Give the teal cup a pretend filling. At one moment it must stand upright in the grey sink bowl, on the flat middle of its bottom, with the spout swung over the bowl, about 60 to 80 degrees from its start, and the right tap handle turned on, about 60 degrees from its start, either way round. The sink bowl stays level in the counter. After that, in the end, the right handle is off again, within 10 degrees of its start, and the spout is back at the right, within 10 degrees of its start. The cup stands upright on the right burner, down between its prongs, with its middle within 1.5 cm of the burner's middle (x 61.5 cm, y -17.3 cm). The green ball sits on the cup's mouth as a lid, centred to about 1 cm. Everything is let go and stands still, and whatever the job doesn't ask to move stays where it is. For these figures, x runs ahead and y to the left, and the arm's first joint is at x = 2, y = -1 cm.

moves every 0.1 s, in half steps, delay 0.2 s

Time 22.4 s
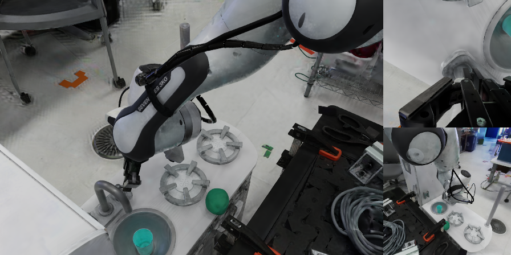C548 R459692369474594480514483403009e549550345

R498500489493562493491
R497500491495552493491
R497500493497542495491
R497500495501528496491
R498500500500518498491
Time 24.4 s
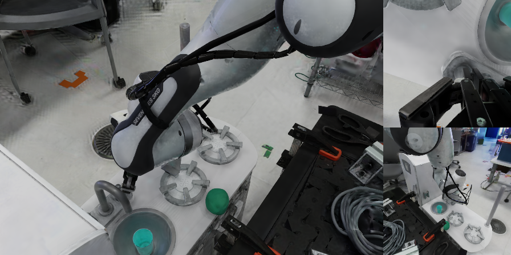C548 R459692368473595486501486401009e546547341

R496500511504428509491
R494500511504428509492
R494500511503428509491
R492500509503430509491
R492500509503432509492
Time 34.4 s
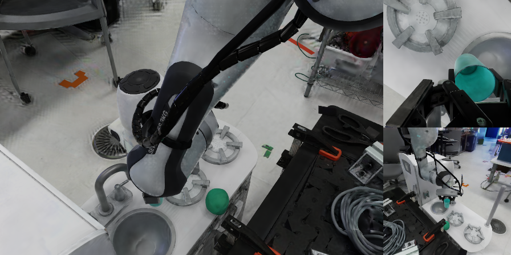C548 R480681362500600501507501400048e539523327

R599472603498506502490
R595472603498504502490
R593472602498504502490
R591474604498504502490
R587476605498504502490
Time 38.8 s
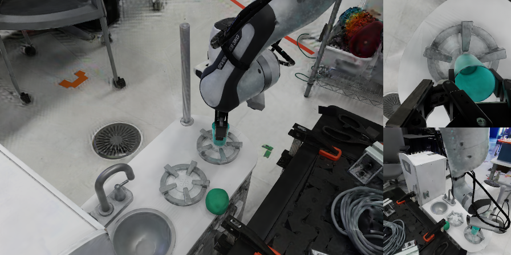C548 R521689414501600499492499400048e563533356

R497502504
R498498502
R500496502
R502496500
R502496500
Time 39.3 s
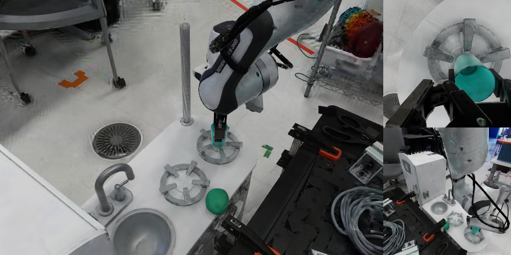C548 R520690414501600499492499400048e563535356

R502496500
R502496500
R502496500
R502496500
R504498499
R504498499
R504498499
R505498497
R503498496
R503498496
R503498496
R502496498
R500496498
R500496498
R500496500
R500504502
R497512504
R497518504
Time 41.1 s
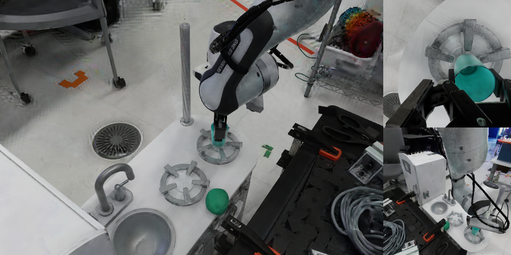C548 R520690414501600500492500400048e562535356

R495522505
R495522505
R495522505
R495522507500502500539
R495522507500502500539
R495520507500500500539
R495516507500500500531
R495510507500500500523
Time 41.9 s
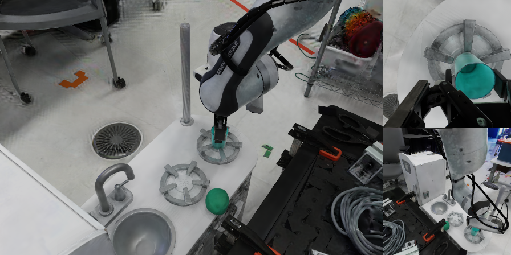C548 R521691414501600500492500400060e562536356

R497504506500500500514
R500480502498504500505
R502458498498508500500
R501420482496518497500
R502386466496526497500
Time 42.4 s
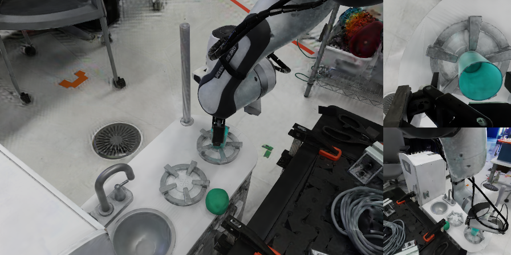C548 R519693416500600501491501400087e562537356

R504396409491536492500
R505418357488544490500
R509446315486548485500
R514464299487550483500
R517480302489550482500
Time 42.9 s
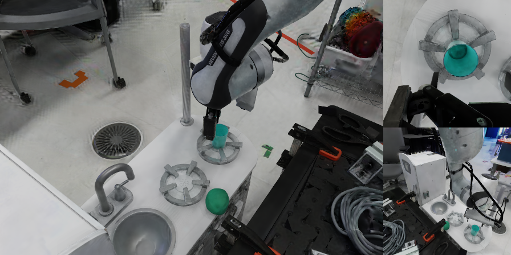C548 R516682409502600500473500404087e558528351

R517488314491550484500
R520496341493544484500
R520502365496540487500
R522500402497532491500
R521496429499524494500
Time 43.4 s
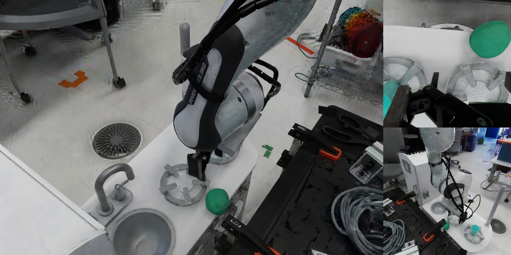C548 R513684376512599491446499416087e547521338

R522490459498516498500
R520488479500510500500
R521486487500506500500
R518486489
R517486487
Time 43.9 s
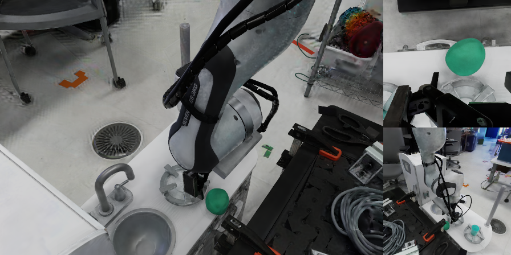C548 R514686366515598489437500422087e543521333

R515486484
R515486486
R510484488
R506486491
R501490494
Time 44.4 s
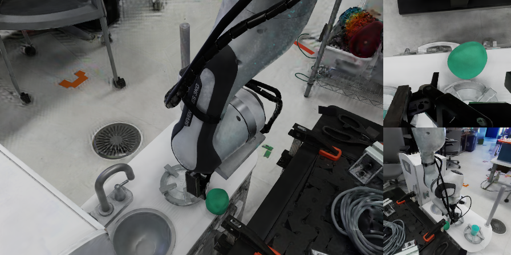C548 R515686366514598489436501423087e543520333

R498494498
hold
hold
R500506500
R500506500
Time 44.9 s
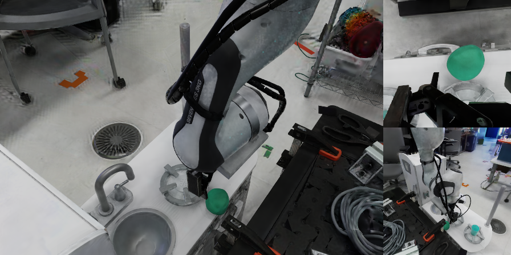C548 R516684365514598489436501423087e544518333

R498506500
R498506500
R498506502
R498506502
R498506502
R500520500
R500536498
R503556496
R501574496
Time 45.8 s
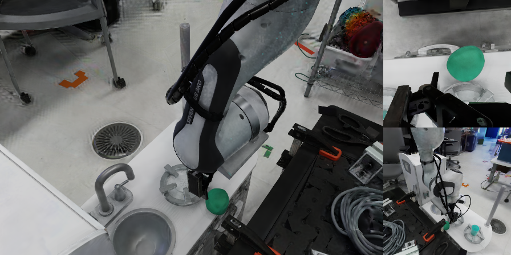C548 R516684364514598489436500423087e543519333

R500584500
R498588502
R495576505
R493562507
R490540508
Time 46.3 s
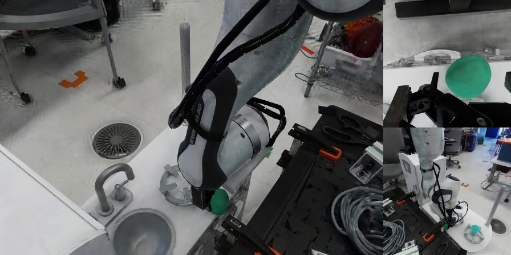C548 R519695362515598488436501423087e542527334

R488524508
R488514508499502504460
R488510508499502504460
R490508508500500502460
R495508507500500502460
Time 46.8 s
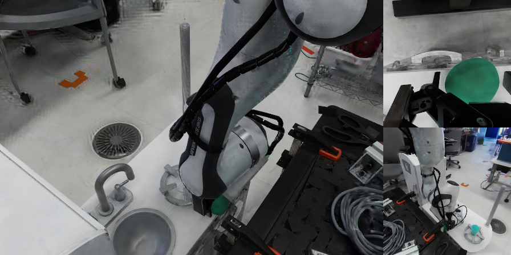C548 R518701362514598488436500423074e541533335

R497508504500500500460
R498506500500500500460
R500504498500500500460
R500502498500500500460
R500484498
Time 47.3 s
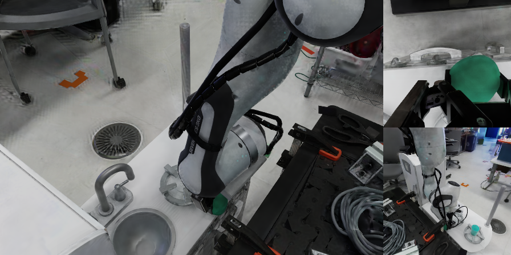C548 R518702363514598488436500423057e542533336

R500468498502498502490
R500428498502496502490
R500388498503494505490
R506348499503492507490
R513320498505490507490
R523336533505490507490
R532362569505488505490
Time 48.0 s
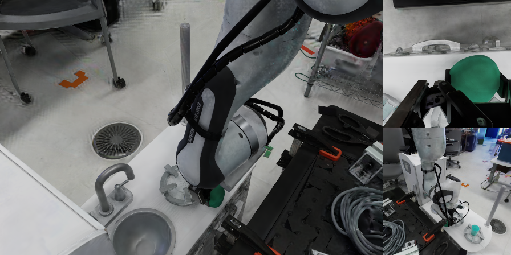C548 R515692365510599491438499422057e543526335

R542406607505488505490
R546444628504488503490
R545468636502488500490
R535482643502488500490
R523488642502488500490
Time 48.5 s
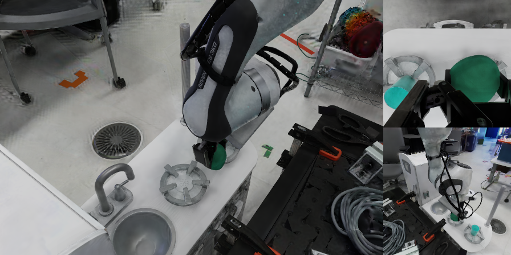C548 R516674382504600496443499418057e551512339

R515496641502488500490
R511514618502488500490
R507528597502488500490
R502538557500490500490
R497542526500492498490
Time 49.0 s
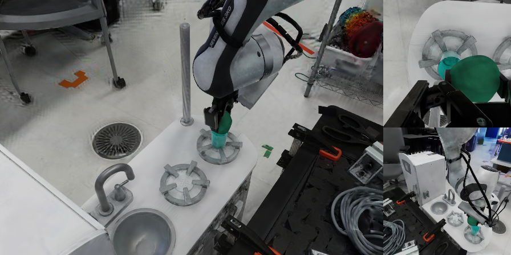C548 R521672409500600500447500415057e559517348

R497528508498494498490
R496514501499494496490
R496500501
R497494504
R502492502
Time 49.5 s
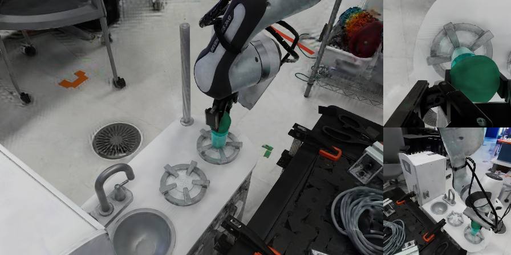C548 R521679414499600500449499414057e560524352

R502492498
R505494497
R505494497
R504494499
R504494499
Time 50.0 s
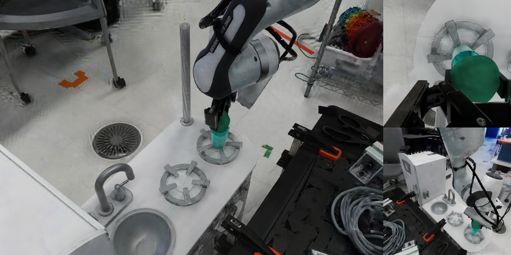C548 R520679414500600500451500413057e560525352

R504494499
R504494499
R504494501
R502500502
R499508504
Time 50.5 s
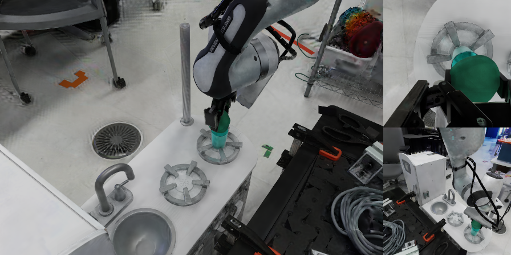C548 R520679414500600500451500413057e560525352

R497514506
R495520507
R495520507
R497520508
R497520506502500500530
